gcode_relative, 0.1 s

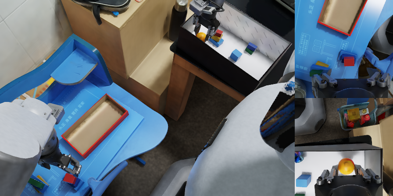R 329 -439 64, 1 1 -100, 99 -13 1, 39. L 405 220 75, -12 16 -98, -94 -34 6, 90. Camera 126 184 912, 24 -33 -91, -81 -58 0

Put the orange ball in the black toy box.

T1 G91 G1 X0.0 Y0.0 Z0.0 A0.0 B0.0 C0.0 S34.1
T2 G91 G1 X0.0 Y0.0 Z0.0 A0.0 B0.0 C0.0 S85.7
